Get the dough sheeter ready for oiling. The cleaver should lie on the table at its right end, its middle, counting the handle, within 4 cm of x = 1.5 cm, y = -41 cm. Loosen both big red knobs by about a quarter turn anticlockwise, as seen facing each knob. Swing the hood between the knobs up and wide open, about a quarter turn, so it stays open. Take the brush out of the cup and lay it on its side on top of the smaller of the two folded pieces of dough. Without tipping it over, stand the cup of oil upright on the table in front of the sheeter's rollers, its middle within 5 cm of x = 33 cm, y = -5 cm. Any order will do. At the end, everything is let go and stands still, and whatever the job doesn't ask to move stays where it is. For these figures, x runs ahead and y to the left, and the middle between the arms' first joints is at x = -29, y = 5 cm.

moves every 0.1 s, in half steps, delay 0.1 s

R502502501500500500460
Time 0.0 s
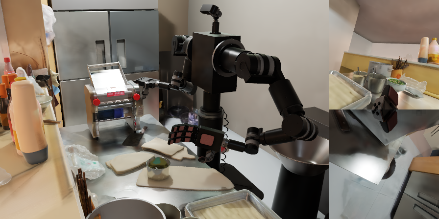C520 R451676806413537468477527593117e551669839 L542678580430565472561576523122e663639565

R502504501500500500460
R502504501500500500482
R502502501500500500482
hold
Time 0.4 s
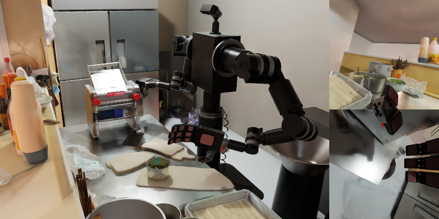C520 R452676806413537468477527593059e552669839 L542678580430565472561576523122e663639565

Re510498495
Re508498495
hold
hold
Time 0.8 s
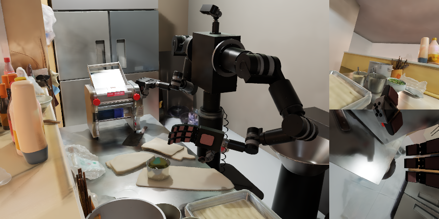C520 R452676807413537468477527593059e553668840 L542678580430565472561576523122e663639565

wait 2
R506510500506494502500e518496514
R529540498516478504500e556482549
R564576488527458502500e593462587
R601606477530444494500e609442602
